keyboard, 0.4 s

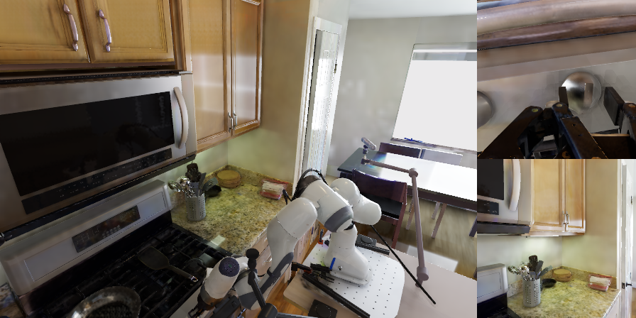R -167 961 695, -40 90 16, -62 -14 -77, 43. Camera 985, 0 38 92, 100 0 0

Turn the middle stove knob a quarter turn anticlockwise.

> w1 x43
